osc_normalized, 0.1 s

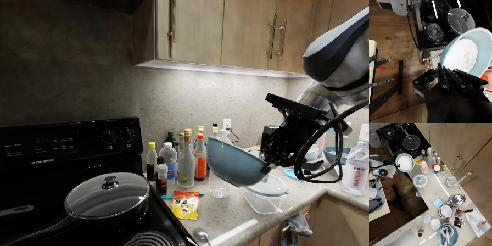R 483 88 278, 20 51 -84, 98 -7 20, 5. Camera 172 475 490, 89 -42 -20, -42 -91 2

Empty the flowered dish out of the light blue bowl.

[0.006, 0.055, -0.072, 0.043, 0.000, 0.016, 0.99]
